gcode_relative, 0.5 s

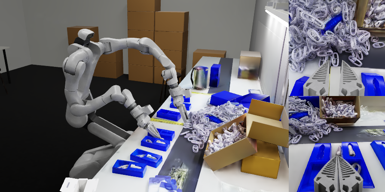R 349 -180 25, 68 -16 -72, -22 -98 1, 0. L 509 32 68, 37 -6 -93, -14 -99 0, 46. Base. Camera 541 -1634 836, -18 92 -34, 98 19 0

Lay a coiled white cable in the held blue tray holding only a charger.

T1 G91 G1 X43.9 Y-10.6 Z0.0
T2 G91 G1 X0.0 Y0.0 Z0.0 A0.0 B0.0 C0.0 S45.2
